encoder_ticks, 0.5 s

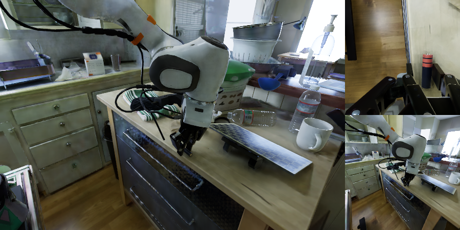R joints -3 14 -24 -121 20 127 53, 509 -208 17, -1 20 -98, 100 -6 -2, 34. Camera 169 -529 389, 59 66 -46, 76 -65 2
2019,2211,1772,676,2276,3493,2655,34

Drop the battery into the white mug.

2015,2226,1775,684,2303,3503,2646,0
